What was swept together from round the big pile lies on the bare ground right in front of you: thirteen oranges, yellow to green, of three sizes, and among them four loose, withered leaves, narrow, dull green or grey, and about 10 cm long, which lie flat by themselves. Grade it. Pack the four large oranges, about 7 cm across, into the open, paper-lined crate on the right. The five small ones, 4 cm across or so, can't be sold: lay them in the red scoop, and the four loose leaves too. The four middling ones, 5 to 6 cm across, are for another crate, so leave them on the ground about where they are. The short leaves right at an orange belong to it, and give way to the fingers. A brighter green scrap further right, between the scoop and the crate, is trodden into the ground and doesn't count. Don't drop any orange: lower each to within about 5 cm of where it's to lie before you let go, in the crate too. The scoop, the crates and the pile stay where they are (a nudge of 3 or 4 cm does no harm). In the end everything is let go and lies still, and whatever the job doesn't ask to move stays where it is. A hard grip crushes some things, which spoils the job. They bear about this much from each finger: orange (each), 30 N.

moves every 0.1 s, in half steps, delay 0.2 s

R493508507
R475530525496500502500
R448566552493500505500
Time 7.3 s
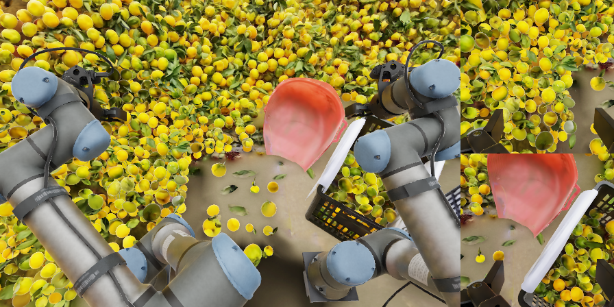C557 R597667389501589546600499501088 L406665383501588547600498503087

R420606574489498505500
R393644583485498506500
R372678579481498506500
R359708565479500507500
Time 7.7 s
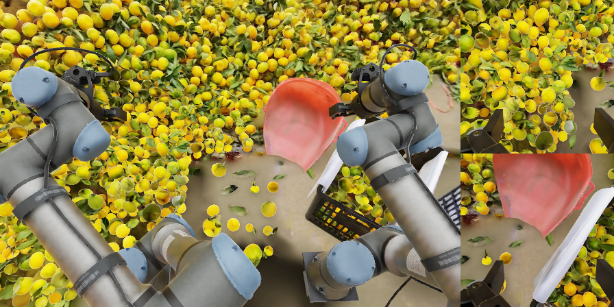C557 R581687402497592540600502502088 L406665383501588547600498503087

R356732541477500507500
R358748508476502505500
R368756477474502503500
R385752443476502501500
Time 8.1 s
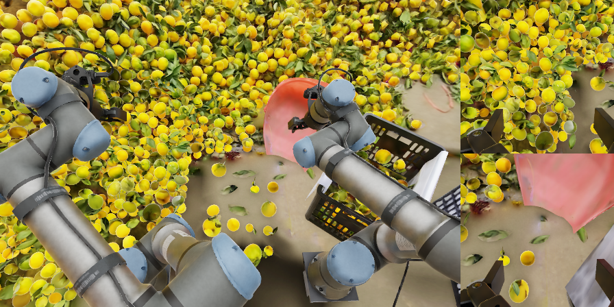C557 R556728409494596526600506501088 L406665383501588547600498503087

R410740418476502499500
R436720397475502497500
R459694388477504495500
R479666388481504494500
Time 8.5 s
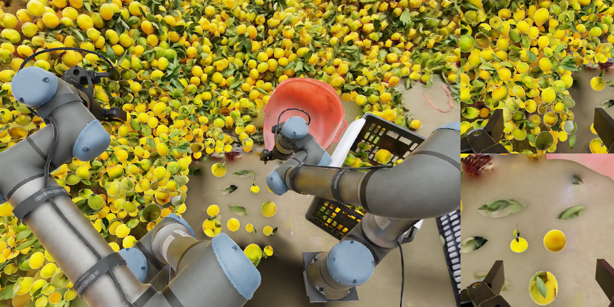C557 R540770394495599511600505499088 L406665383501588547600498503087

R494634394485504494500
R506604409487502493500
R508570431489502495500
R509542457494500497500
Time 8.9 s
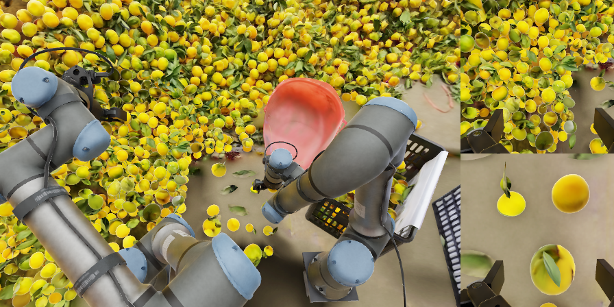C557 R539792378498600503600502497088 L406665383501588547600498503087

R504518481
R501506494
hold
hold
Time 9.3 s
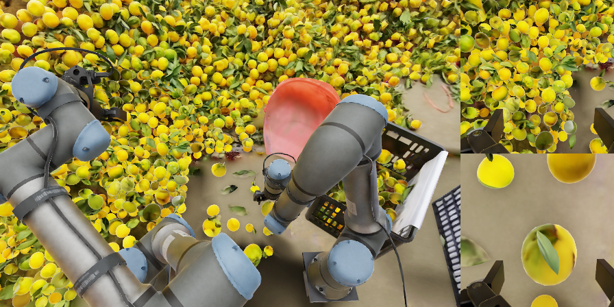C557 R540797372500600500600500497088 L406665383501588547600498503087

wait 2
R500518500
R500558500
R504596500
R506590497
R506550497
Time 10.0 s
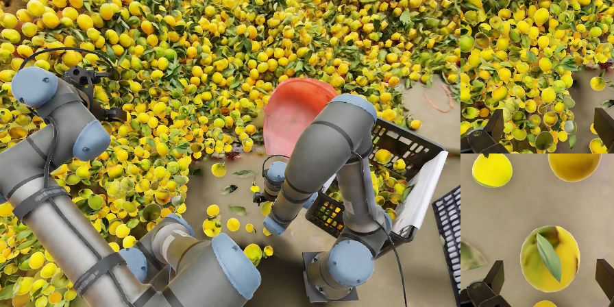C557 R540806372500600500600500497088 L406665383501588547600498503087

R502514500
hold
hold
hold
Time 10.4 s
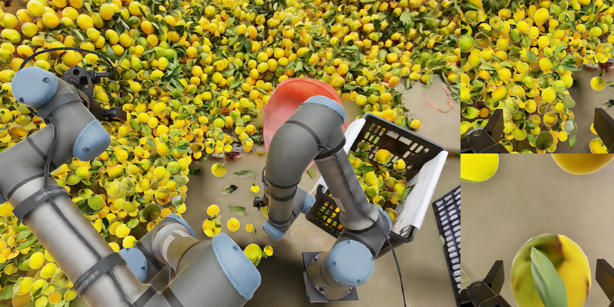C557 R540812372500600500600500497088 L406665383501588547600498503087

hold
R500498502500500500484
R500494502500500500484
R500496500500500500485
R498496500
hold
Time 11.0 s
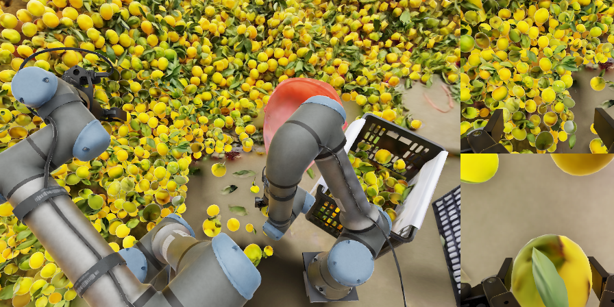C557 R540811372500600500600500497072 L406665383501588547600498503087

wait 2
R500502500500500500505
R500504500500500500505
R500504500500500500505
hold
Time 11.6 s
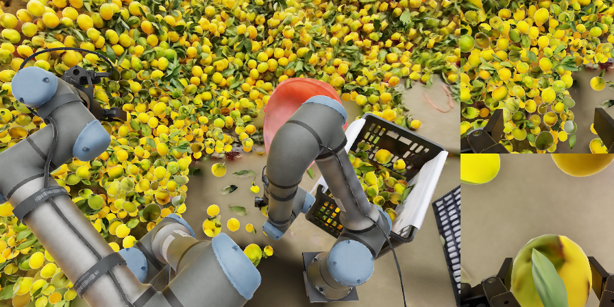C557 R540812372500600500600500497077 L406665383501588547600498503087

hold
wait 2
R500498500500500500493
R500496500500500500493
R500496500500500500494
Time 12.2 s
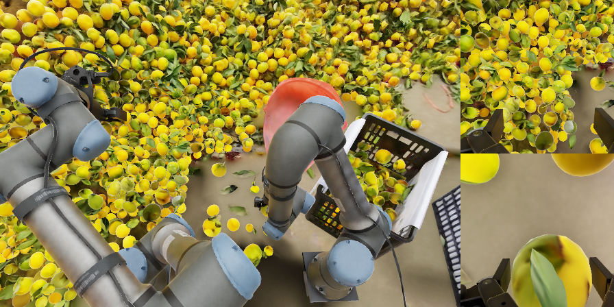C557 R540812372500600500600500497076 L406665383501588547600498503087

hold
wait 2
R500472500
R500446500
R500406500498496500500
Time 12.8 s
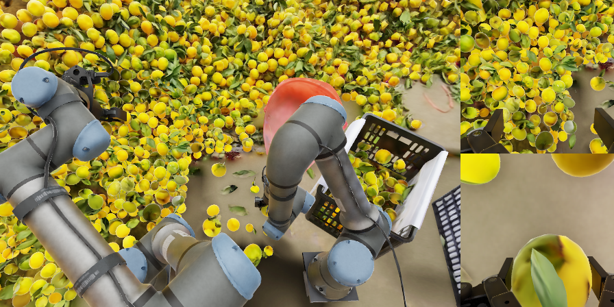C557 R540811372500600500600500497071 L406665383501588547600498503087

R504386500498490500500
R506370501496486500500
R508370501496486500500
R510370503496486500500
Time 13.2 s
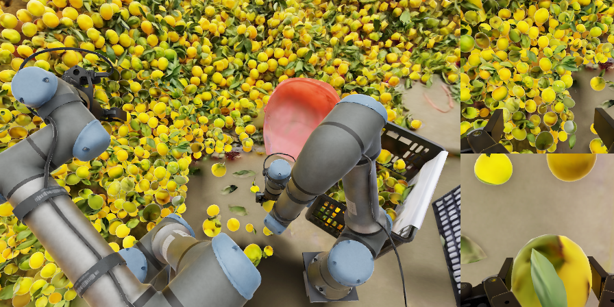C557 R541792372500600499600500502071 L406665383501588547600498503087

R515370504498486500500
R523370505498486500500
R527372507496486500500
R537374508496486502500
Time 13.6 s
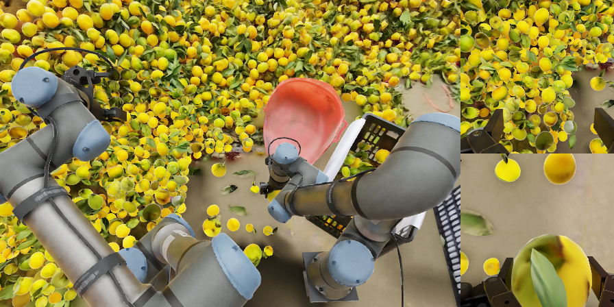C557 R545766372501600496599499511071 L406665383501588547600498503087

R543378509496486502500
R555384510496488502500
R559386509496486500500
R570392512496486500500
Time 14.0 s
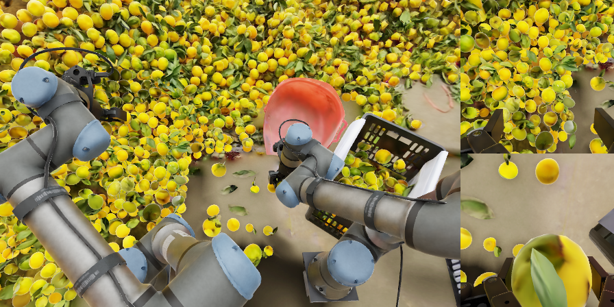C557 R553744374501600493598501520071 L406665383501588547600498503087

R574396512498486500500
R584400514498488500500
R588404514498486500500
R594410515496486500500
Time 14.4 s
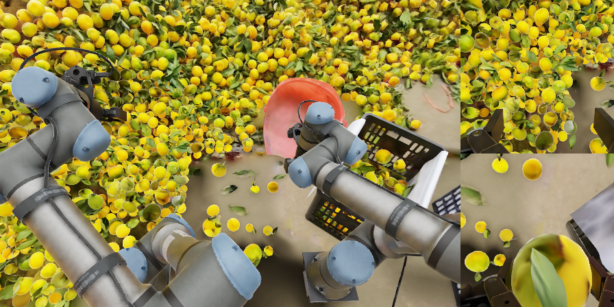C557 R567726375501600491596501528071 L406665383501588547600498503087

R596414515496486500500
R601416517496486500500
R601418517496486500500
R603422516496486500500
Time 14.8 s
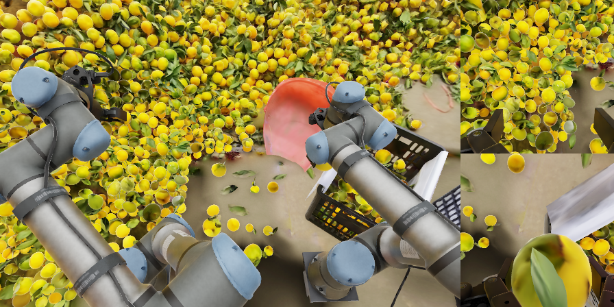C557 R585710378502599489593502536071 L406665383501588547600498503087

R605426516496486500500
R607430516498486500500
R609430518496486500500
R570456510498492500500
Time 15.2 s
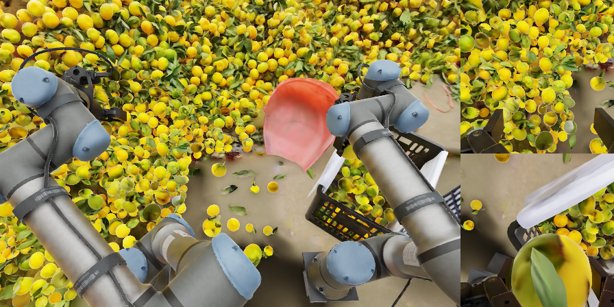C557 R601698380502599487590503544071 L406665383501588547600498503087

R531480506
hold
hold
hold
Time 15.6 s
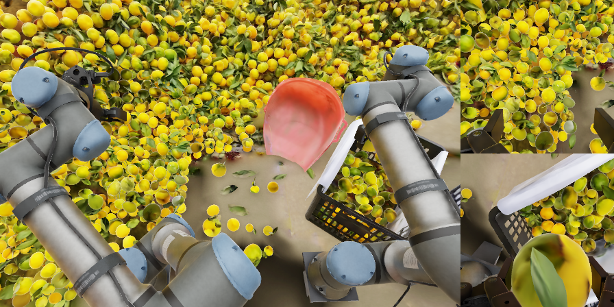C557 R610693382503599486588504547071 L406665383501588547600498503087

R505508509
R519528528
R542562553
R569598575
R595632586
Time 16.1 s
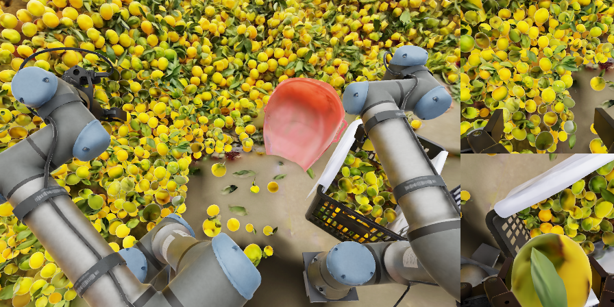C557 R614699388503599487588504547071 L406665383501588547600498503087

R620662583
R641686568
R656704544
R661712518
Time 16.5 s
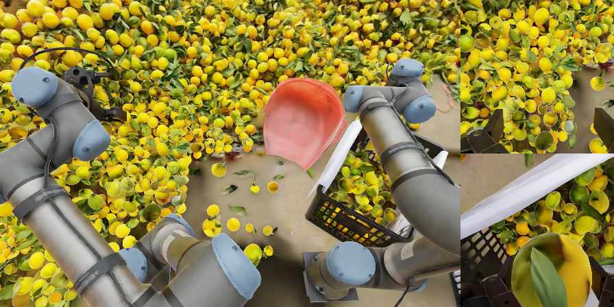C557 R632724401503599487588504547071 L406665383501588547600498503087

R660714487
R647702463
R627682445
R602656440
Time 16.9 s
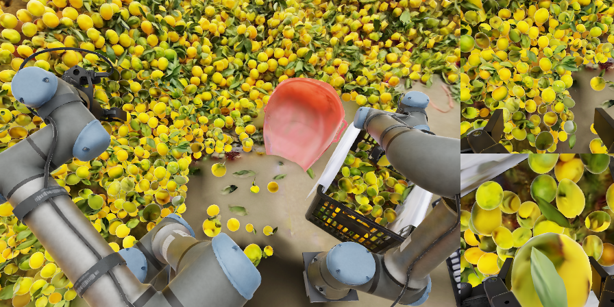C557 R661761402503599487588504547071 L406665383501588547600498503087

R574620445
R546574460
R520534480
R505510491
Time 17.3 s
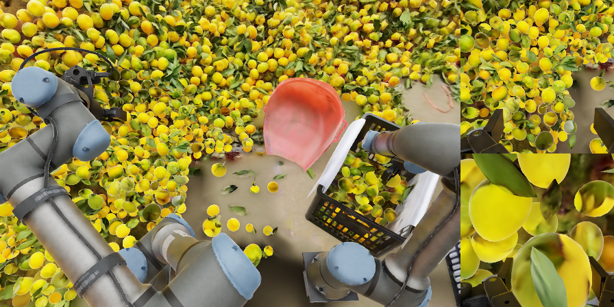C557 R676784393503599487588504547071 L406665383501588547600498503087

R500502496
hold
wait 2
R500500498500500500517
R500500500500500500517
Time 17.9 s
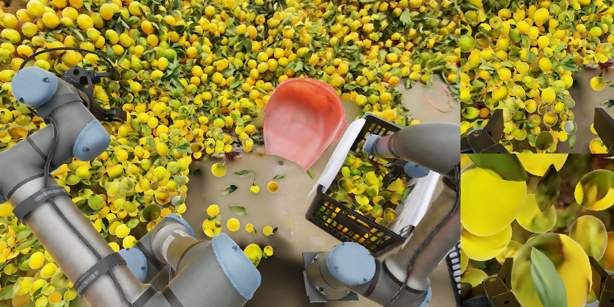C557 R676786392503599486588504547071 L406665383501588547600498503087

R496474502500500500517
R493448505
R473412511507490505500
R453398515514478513500
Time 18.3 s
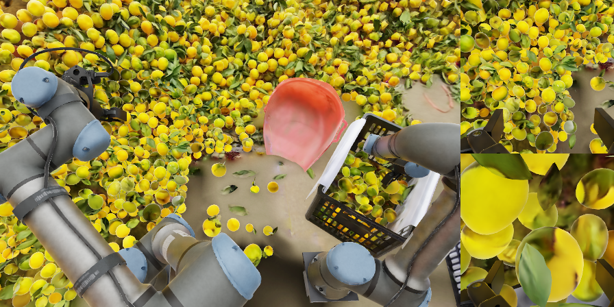C557 R676782391503599486588504547088 L406665383501588547600498503087

R429392516518470520500
R421398515518470520500
R411406516518470520500
R407410517518470520500
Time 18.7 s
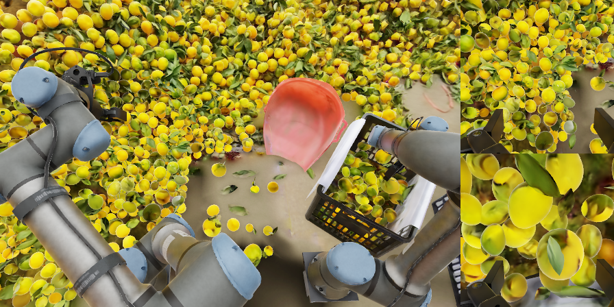C557 R665764394494600495580507560088 L406665383501588547600498503087

R399416516518470520500
R397418514518470520500
R395422514518470520500
R395422516518470520500
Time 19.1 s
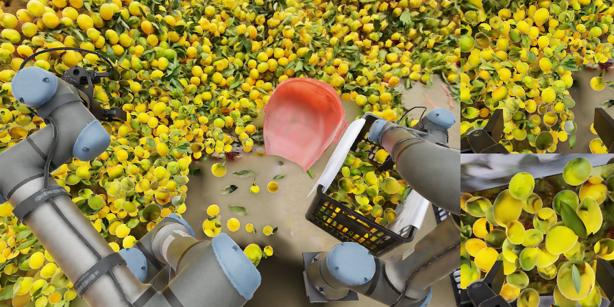C557 R646746397481598506564508576088 L406665383501588547600498503087

R393426516518470520500
R391426517518470520500
R389430515516470520500
R389430515516470520500
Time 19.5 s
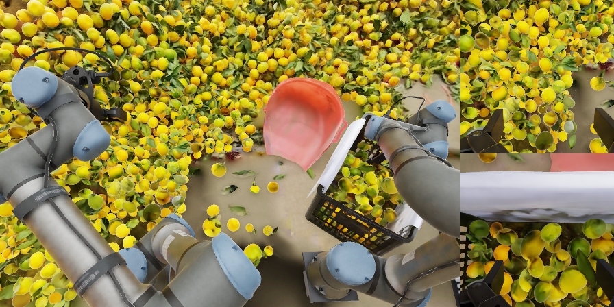C557 R630734400469594511550506586088 L406665383501588547600498503087

R387430515518470520500
R389430517518470520500
R427454513512480513500
R468480506505492505500
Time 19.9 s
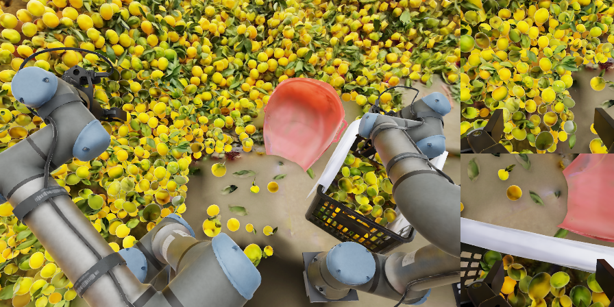C557 R610722402455588515533501594088 L406665383501588547600498503087

hold
hold
hold
hold
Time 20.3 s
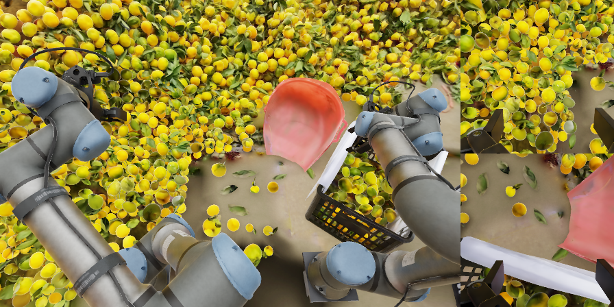C557 R606719403452587515530500596088 L406665383501588547600498503087

R495504507
R481518524500498498500
R457538549
R430560575498498496500
R404576592495498495500
R375594603495498493500
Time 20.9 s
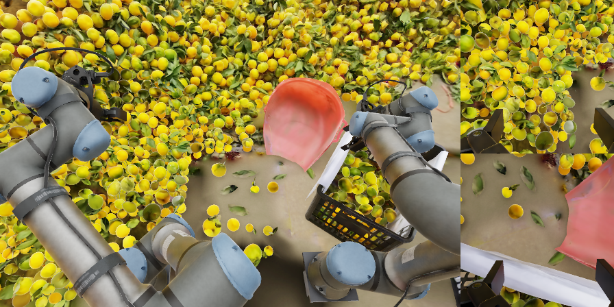C557 R600725410453587514529500596088 L406665383501588547600498503087

R347606606497498494500
R320620597500500496500
R296628582
R279636560
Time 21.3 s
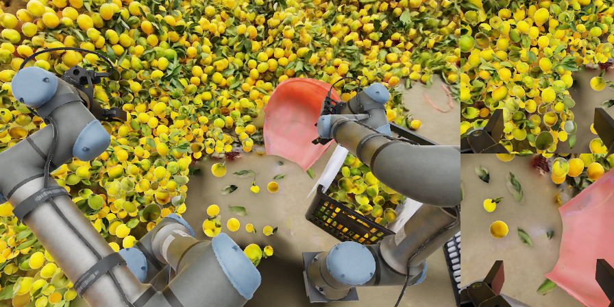C557 R570746431457589512528500596088 L406665383501588547600498503087

R268638535502500500500
R267640507
R274634482502500502500
R294624461500502504500
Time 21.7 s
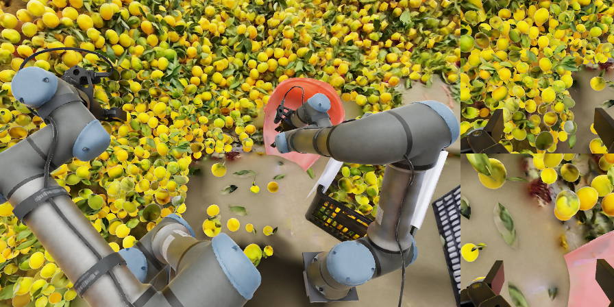C557 R534767437457589513528499596088 L406665383501588547600498503087

R315612447501502506500
R342598440501502506500
R372582440501500506500
R405562449
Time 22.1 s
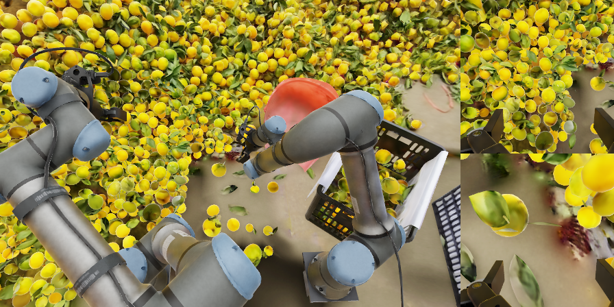C557 R499788428454588514529500596088 L406665383501588547600498503087

R444538466
R476516485
R494506497
hold
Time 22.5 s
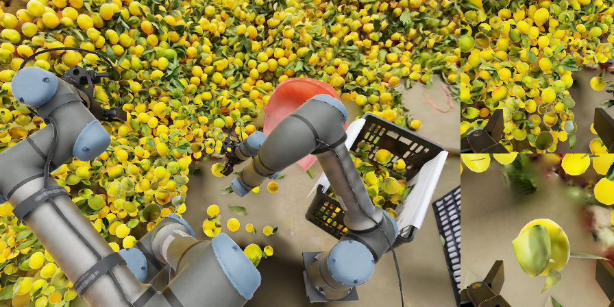C557 R487796421453587514529500596088 L406665383501588547600498503087

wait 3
R482528504
R451578512
R439600511
R460568505
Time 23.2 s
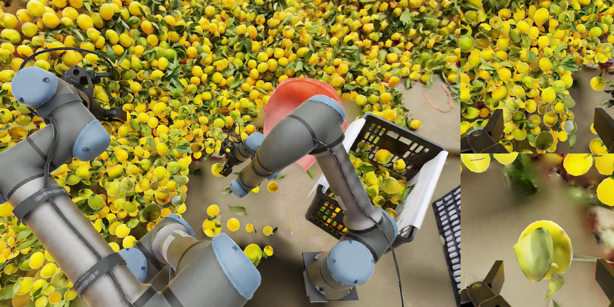C557 R484801422453587514529500596088 L406665383501588547600498503087

R490522499
hold
hold
hold
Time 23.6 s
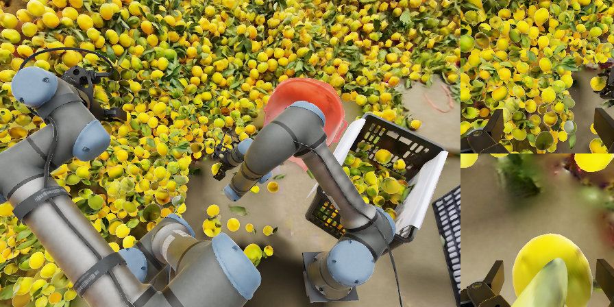C557 R478809423453587514529500596088 L406665383501588547600498503087

R502498500500500502483
R502496500500500502483
R500496500500500502484
hold
hold
